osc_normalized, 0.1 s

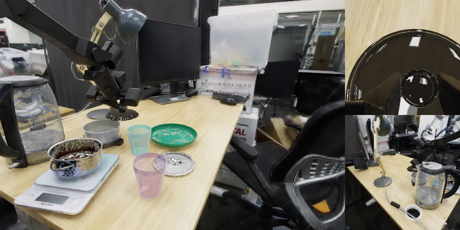R 587 67 110, 61 12 -78, 19 -98 0, 22. Camera 76 -378 316, 86 39 -33, 43 -90 3

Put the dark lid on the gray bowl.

[-0.117, 0.037, -0.020, -0.004, 0.004, 0.170, 0.77]
